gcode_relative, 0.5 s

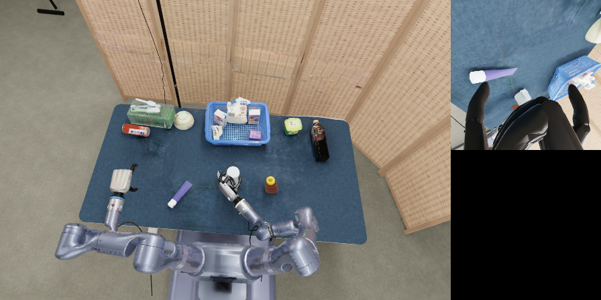R 414 -18 107, 83 -25 -50, 29 96 0, 63, tips -34 88 122, -50 138 136, -46 76 90, -56 72 72, -63 75 51. L 348 431 176, 41 -54 -73, 89 4 46, 96, tips 30 74 132, 43 155 135, 39 78 82, 46 79 64, 56 80 46. Camera -110 17 1359, 47 1 -88, 4 -100 2

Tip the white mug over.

T1 G91 G1 X1.4 Y-5.6 Z14.0 A8.2 B15.7 C-4.7 S19.2
T2 G91 G1 X0.0 Y0.0 Z0.0 A0.0 B0.0 C0.0 S95.4
